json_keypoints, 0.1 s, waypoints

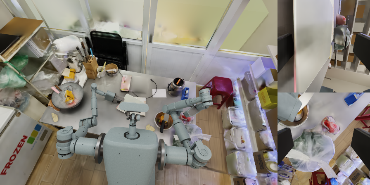R 338 -405 376, 28 -1 -96, 59 -79 18, 88. L 523 166 72, -17 -94 -31, -6 -31 95, 88. Camera -134 -43 1371, 51 3 -86, 9 -100 2
{"right": {"points": [304.2, -403.5, 490.7, 306.6, -362.5, 365.7, 370.0, -447.3, 385.5]}, "left": {"points": [543.2, 278.4, 109.2, 520.1, 149.7, 123.2, 526.2, 182.5, 20.8]}}

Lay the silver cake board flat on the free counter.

{"left": {"points": [541.9, 275.8, 110.5, 519.0, 146.9, 122.9, 524.7, 181.1, 20.9]}}
